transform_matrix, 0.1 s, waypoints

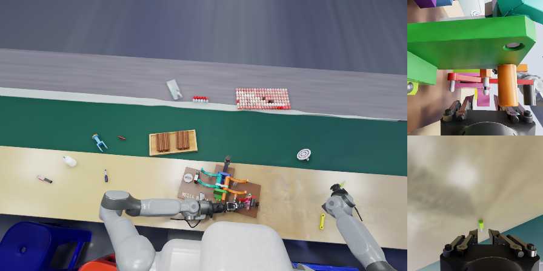R 421 -687 46, 48 -52 -70, 73 68 0, 23. L 277 -173 76, 16 -98 -9, -1 -9 100, 38. Camera 69 37 1256, 44 2 -90, 8 -100 1
right matrix: -0.476 0.735 0.484 0.421 0.520 0.678 -0.519 -0.687 -0.709 0.005 -0.705 0.046; gripper: 0.023
left matrix: 0.988 -0.008 0.156 0.277 0.155 -0.092 -0.984 -0.173 0.022 0.996 -0.090 0.076; gripper: 0.038

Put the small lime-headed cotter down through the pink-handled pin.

right matrix: -0.477 0.736 0.480 0.419 0.522 0.677 -0.519 -0.687 -0.707 0.003 -0.707 0.044; gripper: 0.024
left matrix: 0.988 0.000 0.152 0.277 0.151 -0.097 -0.984 -0.173 0.015 0.995 -0.096 0.076; gripper: 0.039
